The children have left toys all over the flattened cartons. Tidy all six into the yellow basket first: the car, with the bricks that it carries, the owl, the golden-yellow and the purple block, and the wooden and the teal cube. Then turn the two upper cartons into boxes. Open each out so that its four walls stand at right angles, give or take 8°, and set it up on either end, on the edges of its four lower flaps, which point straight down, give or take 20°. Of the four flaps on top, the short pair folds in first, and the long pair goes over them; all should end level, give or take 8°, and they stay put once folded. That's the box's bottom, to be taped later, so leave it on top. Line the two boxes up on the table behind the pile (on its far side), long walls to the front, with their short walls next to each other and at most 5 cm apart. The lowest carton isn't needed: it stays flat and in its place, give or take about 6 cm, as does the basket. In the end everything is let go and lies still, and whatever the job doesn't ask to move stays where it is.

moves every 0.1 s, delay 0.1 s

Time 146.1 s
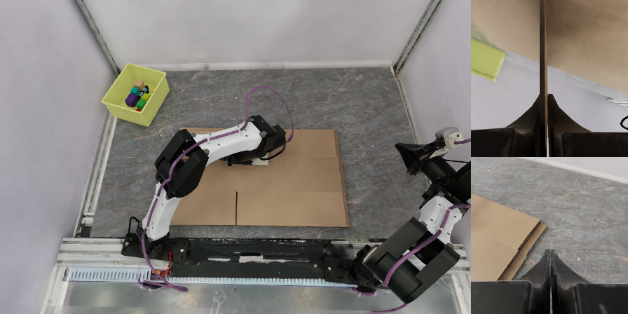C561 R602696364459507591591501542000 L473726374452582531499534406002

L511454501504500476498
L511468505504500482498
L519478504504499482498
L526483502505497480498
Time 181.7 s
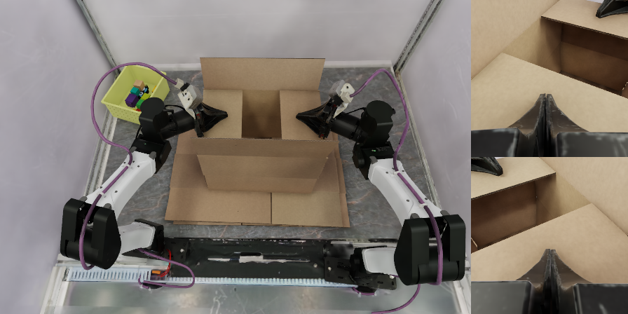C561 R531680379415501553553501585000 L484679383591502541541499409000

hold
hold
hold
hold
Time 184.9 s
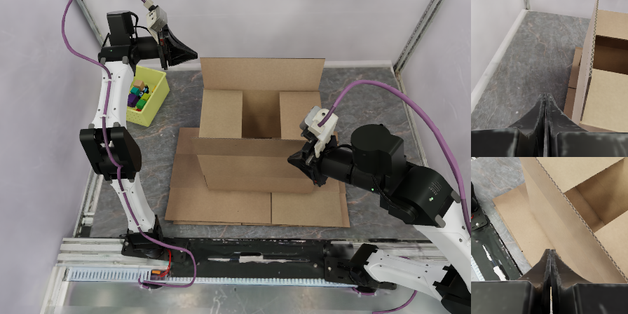C561 R518654332426538556559497580000 L467661421598508518518497402000

R482514528506502508500 L535494493504498500500
R484500526506501508500 L523480490506497500500
R486484523506501508500 L511470489508497499500
R489474520507500508500 L500469490507496499500
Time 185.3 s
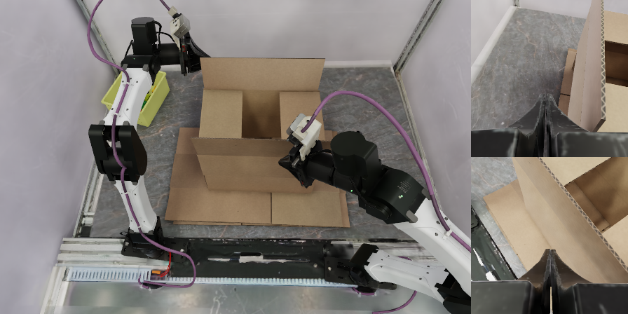C561 R514664337428538557561497579000 L478667419598509515516492402000

R491475517506499507500 L497476490504497499500
R494472528506499507500 L496478480503497500500
R496467539507499508500 L496476469503498500500
R495468534507499508500 L496475472503498500500
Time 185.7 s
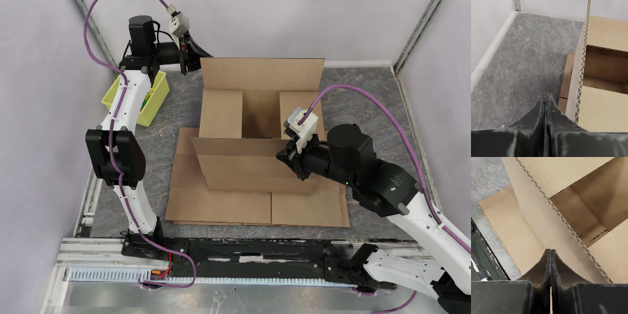C561 R514664342428538559562497578000 L478663416598508516517494402000

R494476534506497507500 L496474467506498500500
R494481534507496506500 L496479464508498499500
R494491537506496506500 L496493458505498500500
R496502540505498505500 L496496458506499500500
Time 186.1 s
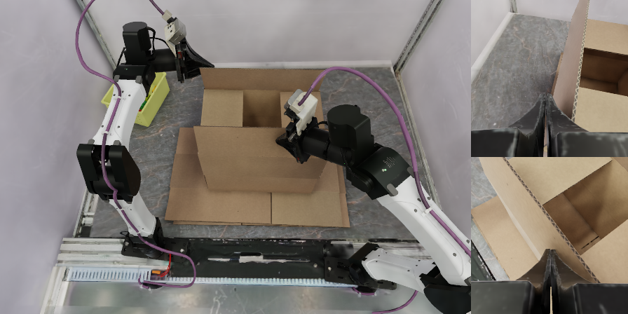C561 R514664352428537559563498578000 L477660406598508517518495402000

R495502530505497504500 L497493469507499499500
R495508527504497504500 L497503472507499499500
R496512527504497504500 L498512473506499499500
R496509523504498504500 L498511479505499500500
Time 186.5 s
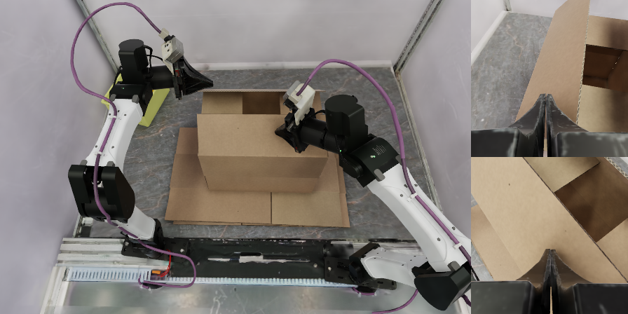C561 R514668359428537559563498578000 L476662396598508518518497402000

R497510521504498504500 L498508484505499500500
R496508518505498504500 L499507488507499500500
R497507516505498504500 L499513490506499500500
R497508515504499504500 L499513492506499500500
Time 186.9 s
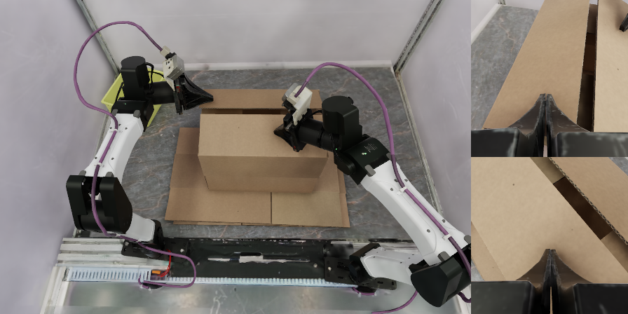C561 R514674363427536558562499578000 L475669390598508517518495402000

R497505513504499504500 L499507497507499499500
R498503511505499504500 L499505499508499499500
R498500510505499504500 L500503500507499500500
R499497508505499504500 L500502502506499500500
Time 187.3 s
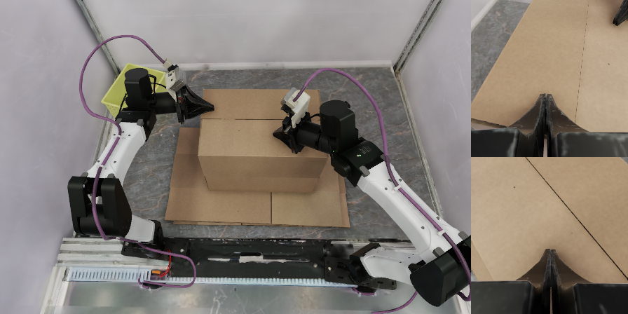C561 R514679365427536558562498578000 L475677387598508517518495402000

R500495507505499504500 L499500502505499500500
R501496505504499504500 L499503503504499500500
R501497504503499503500 L500505503
R501498503503499503500 L500507503
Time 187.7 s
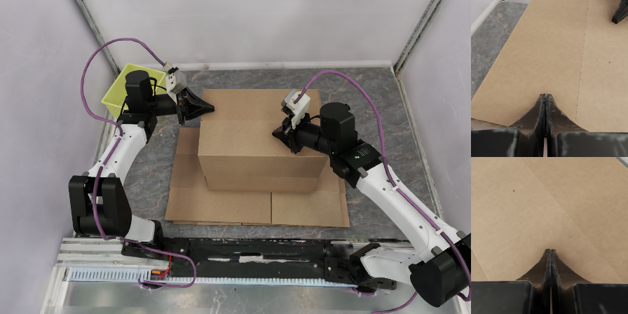C561 R514680366426533559562497579000 L475678387598507517518498402000

R506481502502500502500 L493487502502496502500
R511465500501502502500 L486467502504494503500
R523454503502506501500 L480457499504489504500
R532444507505510501500 L476450497506485505500
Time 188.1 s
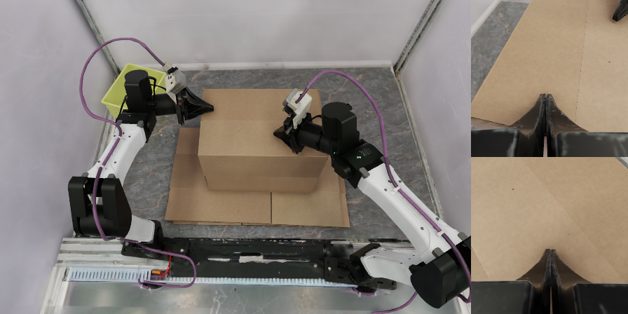C561 R515678366427533560563497578000 L474676388598508519519499402000

R541459510509513502500 L477464494506482504500
R547478512510514501500 L479481496504481503500
R548492513511515501500 L480496500502480502500
R548499514511514501500 L478506502500478502500
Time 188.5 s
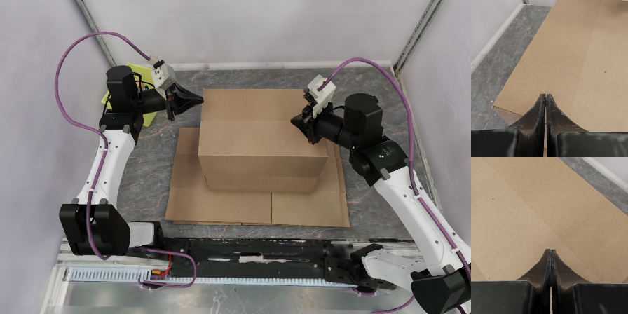C561 R527669368435529570572493569000 L469666385594509533532507406000

R547497516513512502500 L477505504501477502500
R540490515514510502500 L478498505504479502500
R539485514516509502500 L479495505506479502500
R537483513517509502500 L479497505507479502500
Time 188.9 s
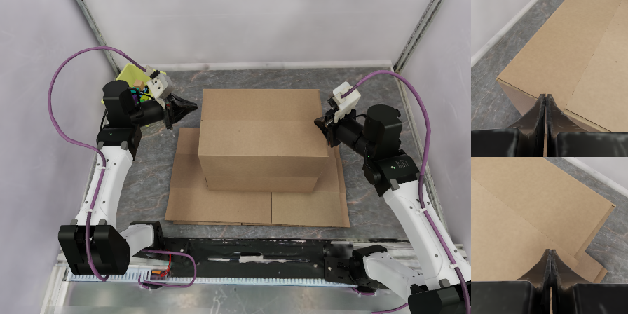C561 R541674370446527580581490558000 L464670384588513547546506412000

R538485512516509502500 L479499505507480501500
R538495513515509501500 L480505503508479501500
R534503513515508501500 L482509503509479501500
R523503510513505501500 L485507504508482501500
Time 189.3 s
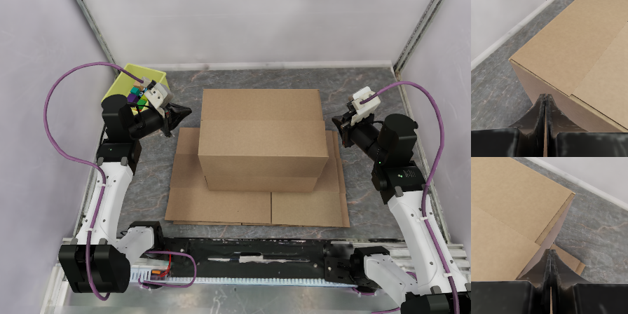C561 R555676373457519588588484545000 L459674383577514562562510422000

R513509509511502501500 L489512506507487501500
R505507508511500501500 L491514509507491500500
R502503507511499500500 L493514508506493499500
R497502506509497500500 L498509506506496499500
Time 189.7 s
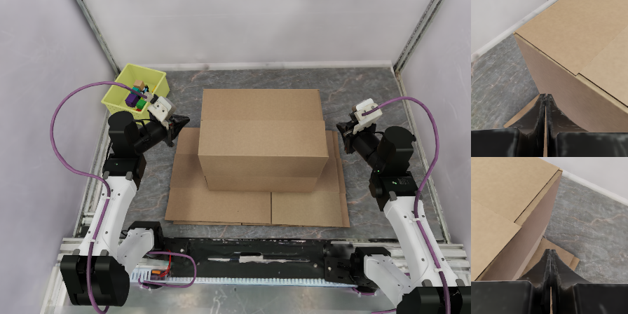C561 R559684374461517591589484541000 L457682382570514570569513428000

R493497506508496501500 L501497506508498499500
R490498506507495501500 L504494505508500499500
R490501505505495501500 L504495504507500499500
R488501504504495501500 L503496504506500499500
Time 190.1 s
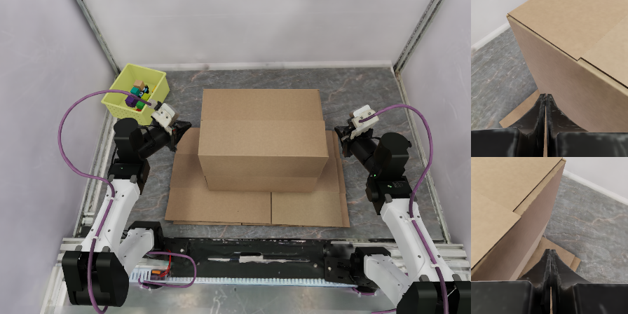C561 R559689375461515591589482541000 L457689382569515571569513429000

R489497504504495501500 L502495504505499499500
R491494504504496502500 L504494504504500499500
R492493504504497502500 L506493504504501499500
R491493503504498503500 L507495503504501499500
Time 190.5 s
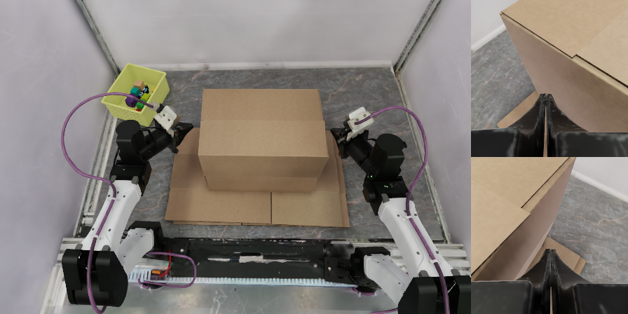C561 R557692375458515590588483544000 L459690382571514569568513428000

R490494503503498504500 L507495503504501499500
R492494503503499504500 L506495502504501499500
R496492504503500504500 L503493504504500499500
R498492504503500503500 L501492505504499499500
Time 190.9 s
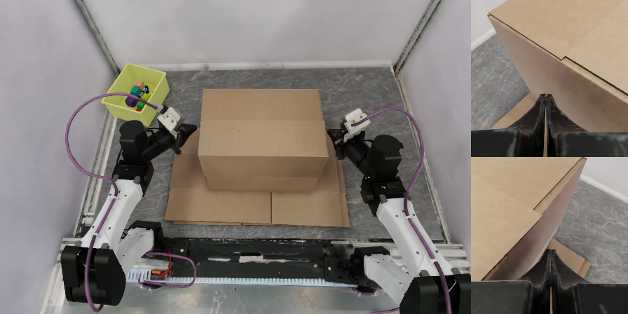C561 R554692374456515589587483546000 L461691381573514567566513426000

R499492504502500503500 L500491505504499499500
R498492504502500503500 L500491504504499499500
R498492504503500503500 L500491504504499499500
R499492504503500503500 L500491504504499499500
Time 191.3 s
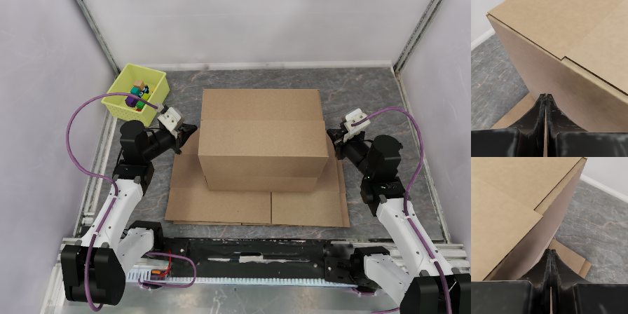C561 R554692374456514589587483546000 L461691381573514567566513426000

R499493504 L500492504503499499500
R499496502 L500494503
R500498501 L499496502
L500496501
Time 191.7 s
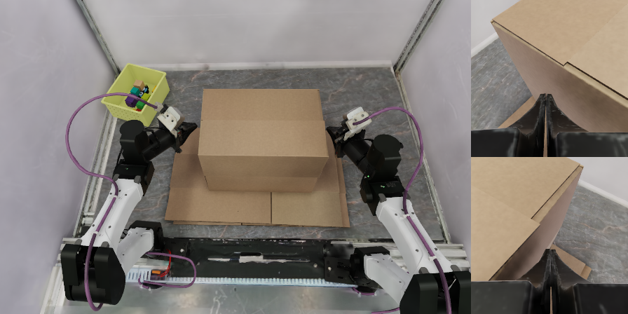C561 R554690375456511589588484545000 L461690382572512568566514427000

L500497501
L500498501
L500498500
L500498500
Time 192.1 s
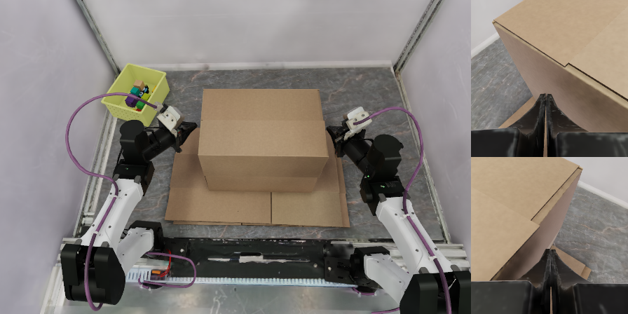C561 R554690376456511589588484545000 L461690382572512568567514427000

L500498500
L500498500
L500498500
L500498500
L500498500
L500498500
L500498500
L500498500
L500498500
L500498500
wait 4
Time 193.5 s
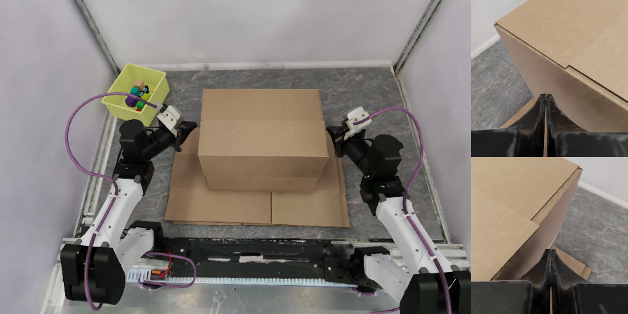C561 R554690376456511589588484545000 L461689382572512568567514427000

hold
R496500498499499500500 L503500498500501500500
R491500497499497500500 L507500497500502500500
R488500496499496500500 L510500495500503500500
R485498496500495500500 L511500495500504500500
R482497494500493500500 L513500491500506500500
R480496492500491501500 L515499487500509499500
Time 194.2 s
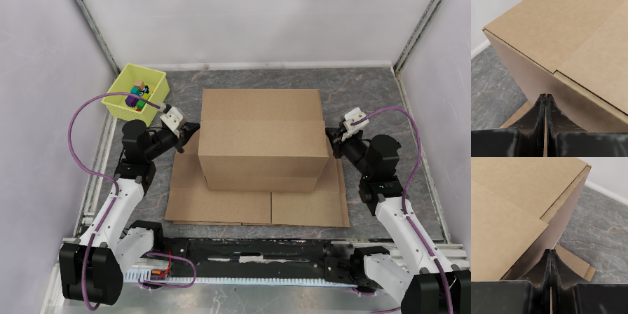C561 R552691375455512588587485547000 L464689381574512566564514425000

R479496491500489502500 L516499485499511498500
R477495489500488503500 L517499483499513498500
R472494487500485503500 L520499480498515497500
R467494484500482504500 L524498476498518497500
R467494484500482504500 L523498476498518497500
R467494485500483504500 L523498476498517497500
R468492485500483504500 L523496476498517497500
R468490485500483504500 L523494476498517497500
R468485485500483504500 L523489476498517497500
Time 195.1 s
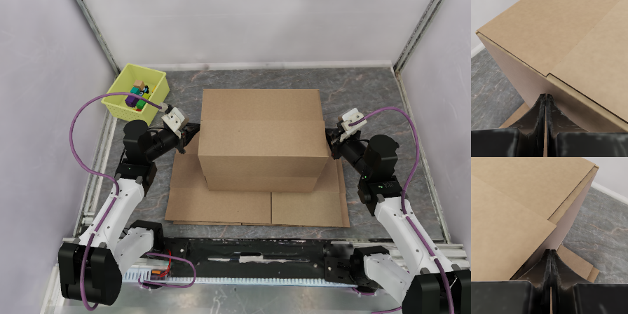C561 R551691374453513587586485549000 L465689380576512564563514424000

R468479485500483504500 L523484477498517497500
R468471485500483504500 L523476477499517496500
R468463485501483504500 L523471477500517496500
R468455486503483504500 L523469476500517496500
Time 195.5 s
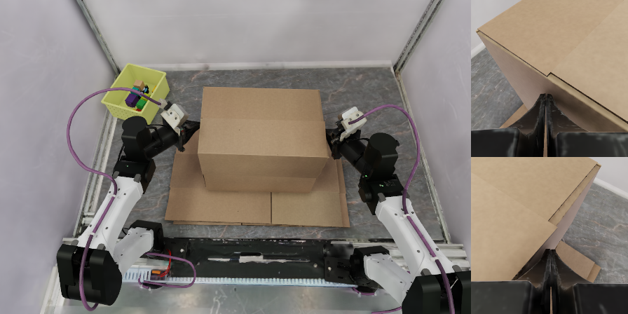C561 R551692374453515587586486549000 L465687380576513564563513423000

R468451486504483504500 L523469476499517497500
R468458486505483505500 L523479475498517497500
R468467485505483505500 L523489475497517497500
R468475485505483505500 L523500475496517497500
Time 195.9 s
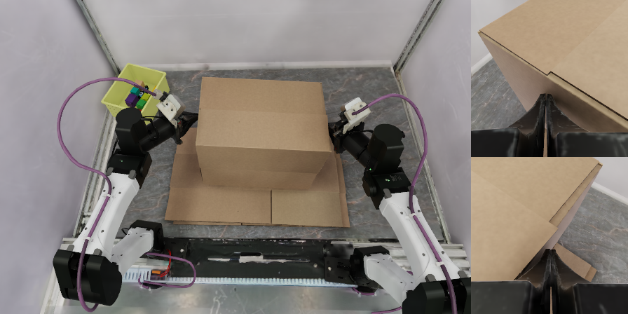C561 R551684374453516587586487550000 L465677381576510565563516424000

R468477485504483504500 L523502476496517497500
R468475486505483505500 L523500476497517497500
R468474487506483505500 L523499476498517497500
R468472487507483505500 L523498477498517497500
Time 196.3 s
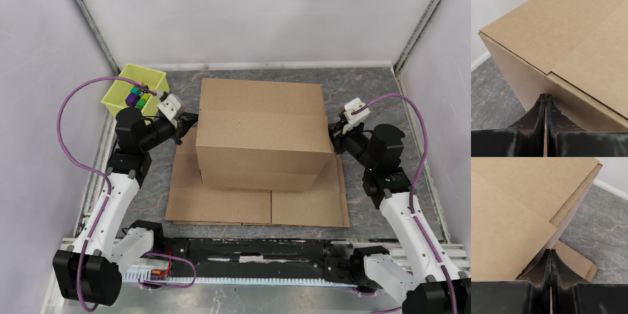C561 R551685374453518586586488550000 L465677380576512564563514423000

R468471487507483505500 L522498477498517497500
R468472487507483505500 L523498477498517497500
R469472491505481505500 L528492484501517496500
R469473495503478505500 L534485490504517495500
R473471501503477505500 L540483497505517495500
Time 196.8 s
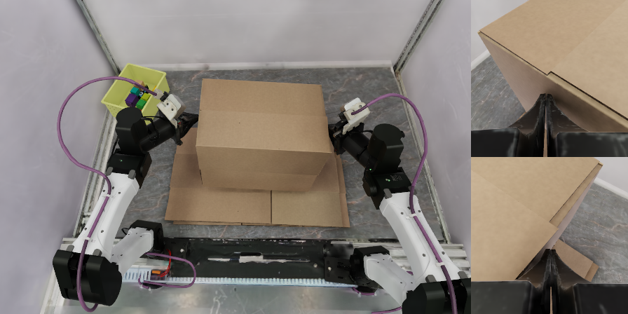C561 R551685374453519586586488550000 L466677381576512564562514423000

R475469505504475506500 L544481502505516495500
R477466508506474506500 L549483507505515495500
R479463512509473506500 L552485510504514495500
R481462516510473505500 L555489512504514494500
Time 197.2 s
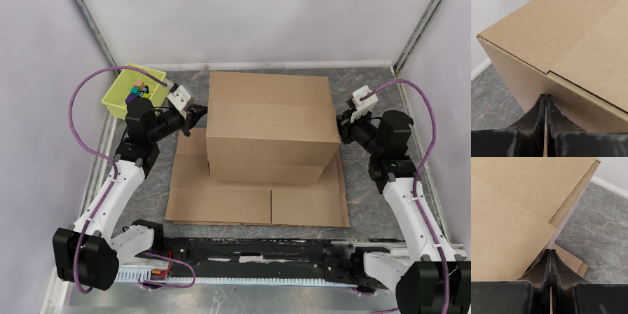C561 R557685380455522586587490548000 L471676386578511562560515422000

R481463517510472505500 L556492512503514494500
R472464508511472505500 L547491503503514495500
R471465508511472505500 L548489503503514495500
R473468510510473504500 L550485504503514494500
